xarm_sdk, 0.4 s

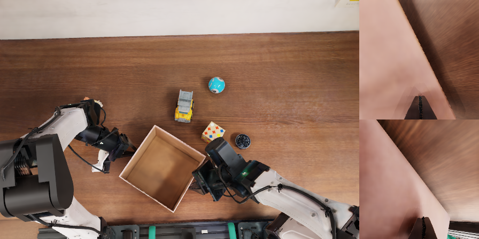R 139 -13 46, -8 66 -75, -81 -48 -33, 0. L 249 159 53, -19 -69 -70, 72 38 -58, 0. Camera 68 27 788, 37 -1 -93, -4 -100 0
right.set_servo_cartesian([138.9, -12.9, 46.1, -156.3, 35.1, -45.4])
right.set_gripper_position(0)
left.set_servo_cartesian([249.1, 158.7, 52.5, -140.3, 25.0, 137.4])
left.set_gripper_position(0)

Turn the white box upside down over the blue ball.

right.set_servo_cartesian([154.6, -3.5, 114.8, -140.7, 28.2, -34.2])
left.set_servo_cartesian([249.9, 149.5, 107.2, -137.5, 32.7, 135.0])
